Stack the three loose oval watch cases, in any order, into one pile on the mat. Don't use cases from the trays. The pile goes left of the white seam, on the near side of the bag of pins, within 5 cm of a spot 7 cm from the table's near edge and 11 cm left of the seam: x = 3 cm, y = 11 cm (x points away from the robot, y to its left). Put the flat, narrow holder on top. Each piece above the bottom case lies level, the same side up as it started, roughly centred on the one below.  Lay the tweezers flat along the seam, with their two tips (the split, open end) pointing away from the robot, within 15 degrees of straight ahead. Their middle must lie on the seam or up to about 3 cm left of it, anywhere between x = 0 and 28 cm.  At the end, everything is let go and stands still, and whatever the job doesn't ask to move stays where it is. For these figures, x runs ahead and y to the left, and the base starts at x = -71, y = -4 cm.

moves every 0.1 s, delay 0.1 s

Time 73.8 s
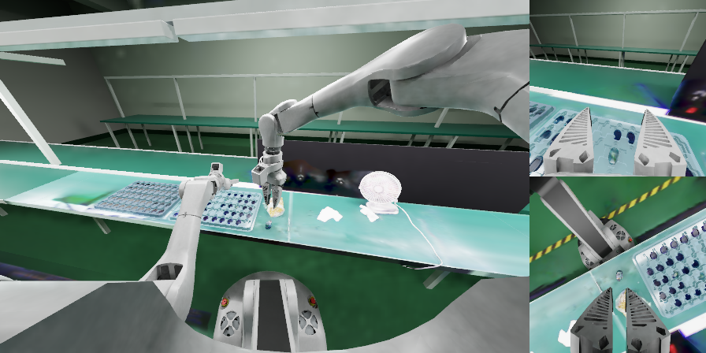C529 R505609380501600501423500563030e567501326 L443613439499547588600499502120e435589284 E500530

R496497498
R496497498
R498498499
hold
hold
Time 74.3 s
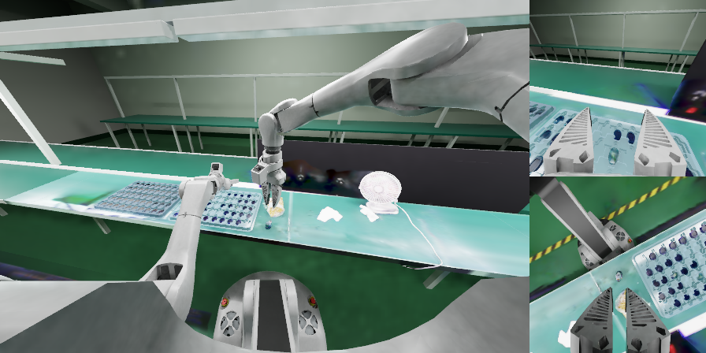C529 R504608380500600501423500563030e567501326 L443613439499547588600499502120e435589284 E500530

hold
hold
hold
hold
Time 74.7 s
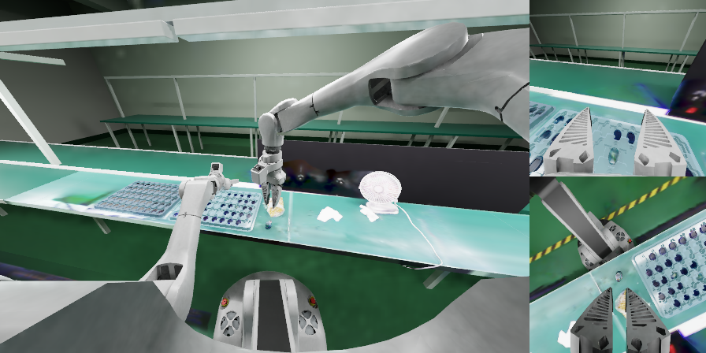C529 R504608380500600500423500563030e567501326 L443613439499547588600499502120e435589284 E500530

hold
hold
hold
hold
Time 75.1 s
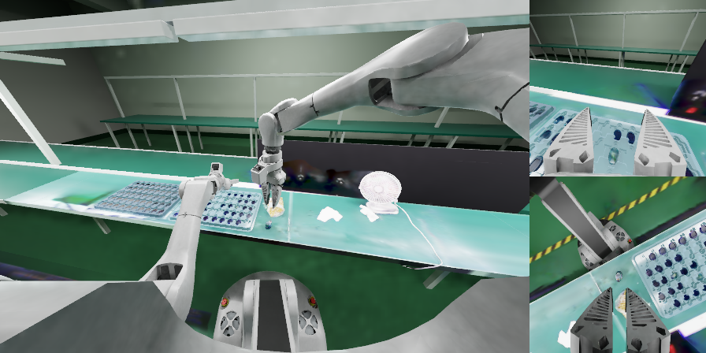C529 R504608380500600500423500563030e567501326 L443613439499547588600499502120e435589284 E500530

hold
hold
hold
hold
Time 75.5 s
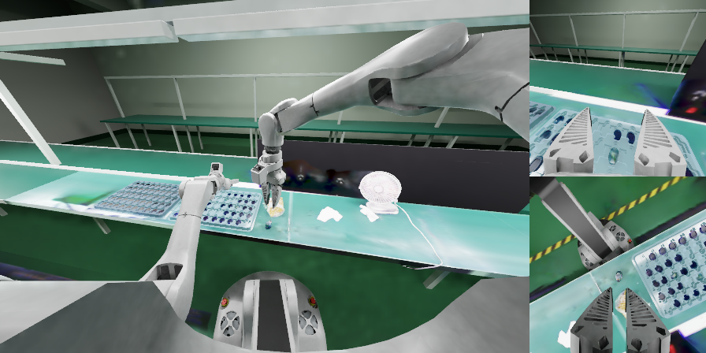C529 R504608380500600500423500563030e567501326 L443613439499547588600499502120e435589284 E500530

done
